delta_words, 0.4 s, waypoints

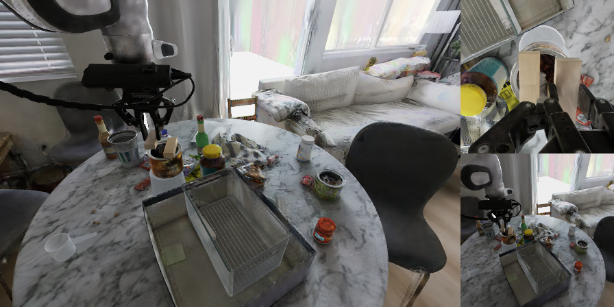R -188 258 442, 0 100 -1, -100 0 -8, 24. Camera 504, 1 58 82, 100 -1 0

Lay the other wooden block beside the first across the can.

R left 1 down 23 away 1 tipaway 0 close 24
